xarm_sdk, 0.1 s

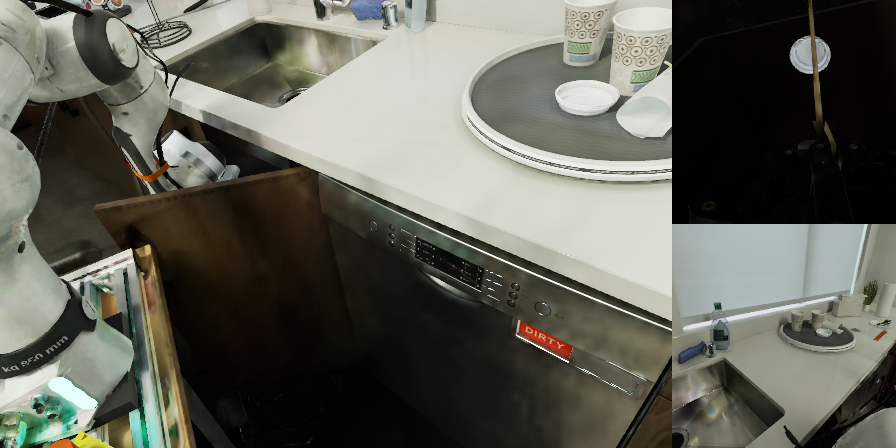R 322 502 392, 35 -11 -93, -11 98 -16, 4. Camera 274 -494 1207, 20 72 -67, 90 -41 -17
arm.set_servo_cartesian([321.5, 502.0, 391.6, -170.3, 19.6, -170.4])
arm.set_gripper_position(38)

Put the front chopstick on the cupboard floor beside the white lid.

arm.set_servo_cartesian([343.4, 529.4, 362.5, -172.5, 24.6, -165.4])
arm.set_gripper_position(4)
